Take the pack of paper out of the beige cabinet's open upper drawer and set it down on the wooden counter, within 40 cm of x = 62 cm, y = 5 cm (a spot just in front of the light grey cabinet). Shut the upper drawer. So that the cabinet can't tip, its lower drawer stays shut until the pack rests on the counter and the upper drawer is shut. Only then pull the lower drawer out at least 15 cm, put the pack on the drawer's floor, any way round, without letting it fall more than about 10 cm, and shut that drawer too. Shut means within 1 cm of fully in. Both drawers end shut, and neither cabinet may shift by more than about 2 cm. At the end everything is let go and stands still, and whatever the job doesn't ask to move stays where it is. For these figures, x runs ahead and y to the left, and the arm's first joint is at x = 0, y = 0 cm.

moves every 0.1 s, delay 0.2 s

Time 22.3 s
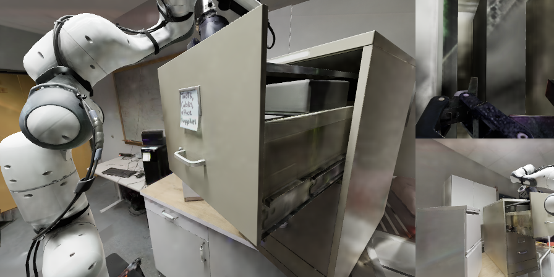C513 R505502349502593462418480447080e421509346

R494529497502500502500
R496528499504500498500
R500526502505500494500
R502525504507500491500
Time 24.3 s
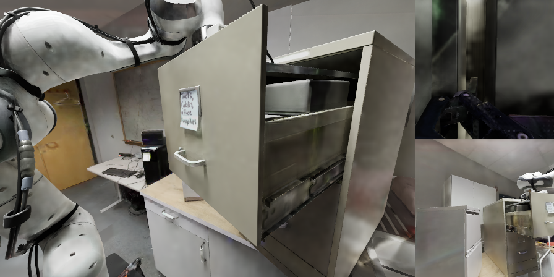C513 R506520349509596473417492445080e404508330

R502501499
R502501499
R502501499
R501500500499500501495
R501499501499500501495
R501499501499500501460
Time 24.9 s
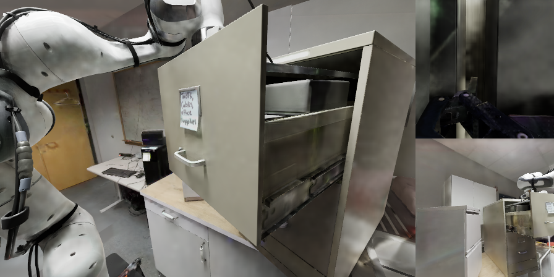C513 R506521349509596473417492445080e403508330

R500499501499501501460
R501500501499501501460
R500499500499501501460
R500500500499501501460
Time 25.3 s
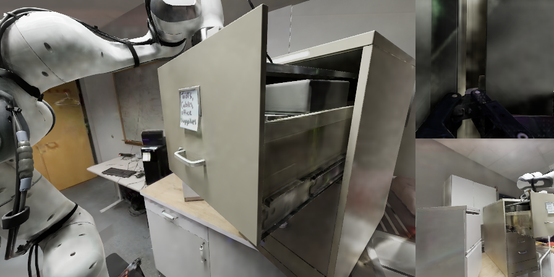C513 R506521350509596473417492445061e403508330

R500500500499501501460
R500500500499501501460
R500500500499501501460
hold
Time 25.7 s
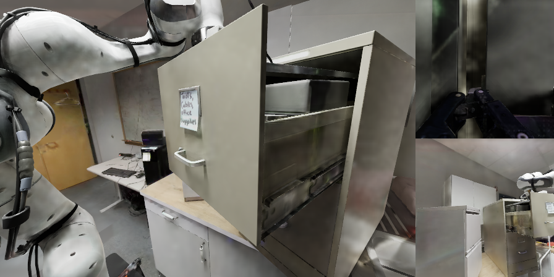C513 R506520350509596473417492445057e403508330

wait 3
R499492500498501499490
R499484501497500497490
R498477501496500495490
R497469502495500493490
R496462502495500491490
R496455500495500490490
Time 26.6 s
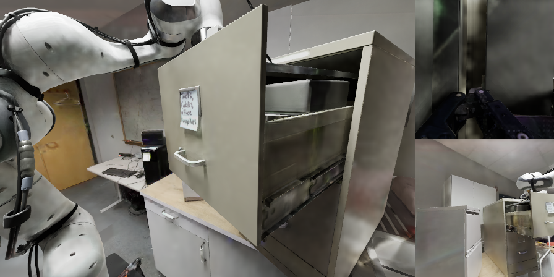C513 R506520350510595471417492445056e403508330

R496457496497501491490
R497460493498501492490
R497464492499501493490
R497467490499501494490
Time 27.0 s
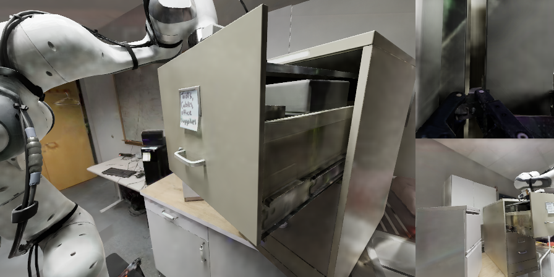C513 R506518353514594468417493445056e403508331

R497468490499501495490
R497468490499501495490
R496470492500500495490
R497474494500500496490
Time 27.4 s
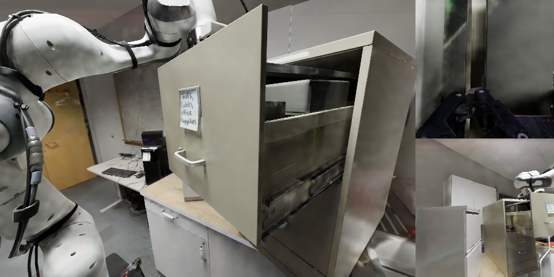C513 R506516352515593467416494445056e403508331

R498481497
R500487499
R501494500
R503499500
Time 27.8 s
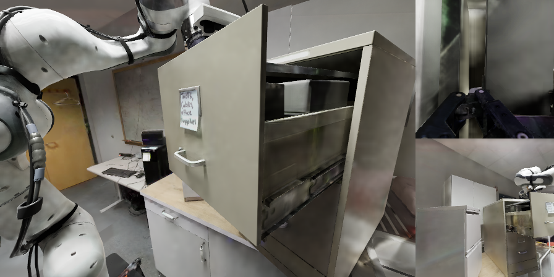C513 R504510350518593467416497446056e403508331

R503501501
R503502501
R503502501
R502501500
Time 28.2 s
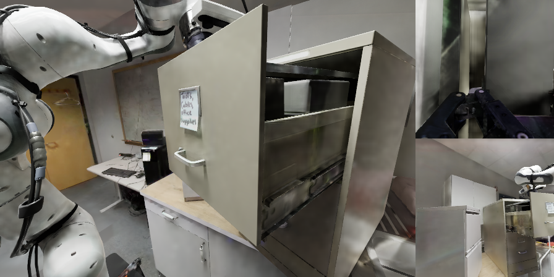C513 R504508350519593467416497445056e403508331

hold
hold
hold
hold
